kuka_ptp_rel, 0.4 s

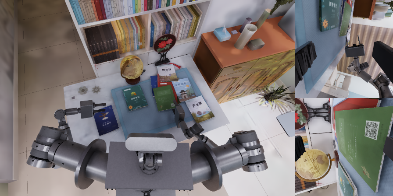R joints 104 -67 -127 -111 -25 63 139, 457 -215 92, 91 21 -35, -34 -7 -94, 95. L joints 78 86 -116 -114 -64 98 -40, 398 334 159, 30 -91 -28, 19 -23 95, 68. Camera -146 24 1358, 47 -1 -88, 1 -100 2

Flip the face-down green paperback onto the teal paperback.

R: PTP_REL {A1 -1.79, A2 1.00, A3 0.62, A4 1.19, A5 -0.90, A6 -2.66, A7 1.59}
R: GRIP(95.6)
